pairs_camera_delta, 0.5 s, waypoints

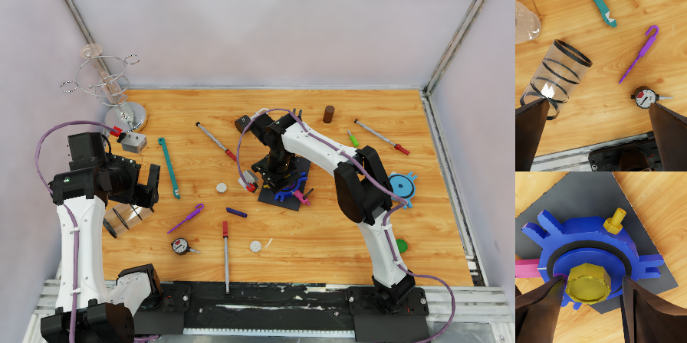R 75 17 1039, -8 56 82, -62 -68 40, 56. L -296 49 854, 18 -6 98, 96 22 -16, 93. Camera 962, -2 -50 -86

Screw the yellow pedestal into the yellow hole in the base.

R: position x=+0 y=+1 z=-4 rotation rx=-0.4 ry=-0.4 rz=+0.3 grip=+1 | L: position x=+0 y=+0 z=+0 rotation rx=-0.1 ry=-0.1 rz=+0.0
